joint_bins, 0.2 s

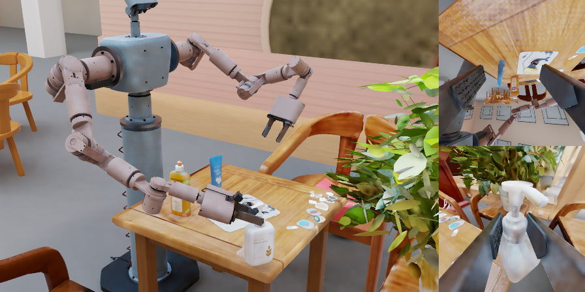R joints -47 65 60 -38 117 30 -87, 796 -345 181, 84 45 -32, 47 -88 0, 32. L joints -143 -81 110 -60 -62 109 -97, 515 270 218, -20 -57 -80, 94 -34 1, 82. Camera 1412 -1486 888, -52 78 -34, 83 56 0

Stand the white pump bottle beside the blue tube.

128 128 128 129 128 128 128 46 128 128 128 128 128 128 128 255
